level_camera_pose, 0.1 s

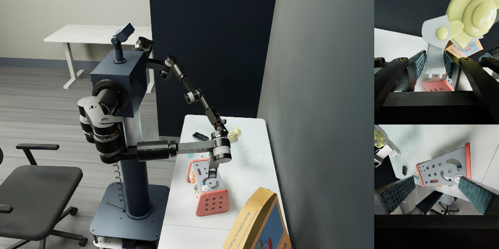R 113 916 999, 0 87 50, -7 49 -87, 83. L 221 972 1258, 41 42 -81, -51 -63 -58, 35. Camera 1198, 0 56 83, 100 0 0
R528729500500587550493549413083 L555743564541542419449437442035

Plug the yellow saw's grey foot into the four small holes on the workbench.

R528729500500587550493549413084 L557743560541534415438442447022
